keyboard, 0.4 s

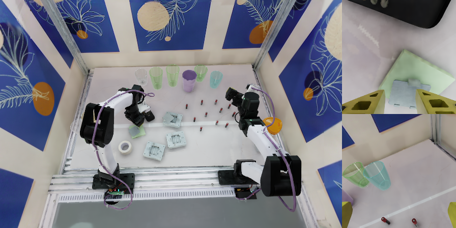R 343 766 581, 14 34 93, 93 29 -24, 93. L -204 921 501, -3 100 -2, 78 1 -62, 29. Camera 971, -1 86 52, 100 1 0

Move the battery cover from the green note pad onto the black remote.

L> f5 s9 k1 e6
